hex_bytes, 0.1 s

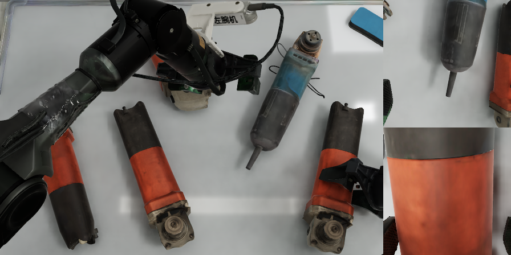R 257 835 216, -63 73 27, 67 69 -29, 80. L 48 689 344, 45 89 6, 88 -43 -22, 92. Camera 886, -1 93 37, 100 1 0

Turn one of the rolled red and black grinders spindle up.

8108117E780580B8152868138148167FC7FD7F215A
